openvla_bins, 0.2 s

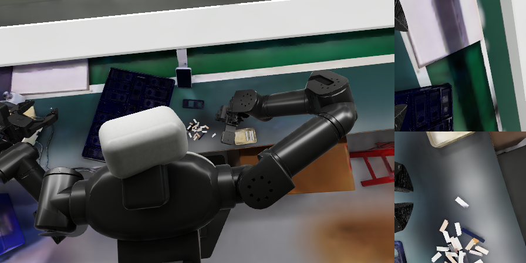R 109 -54 1176, -15 11 98, -96 -23 -12, 13. L -581 -106 989, 23 -63 74, 96 27 -6, 92. Camera 1197, 0 -20 -98

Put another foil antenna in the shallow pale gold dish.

103 125 129 125 130 155 34 128 128 128 128 128 128 255
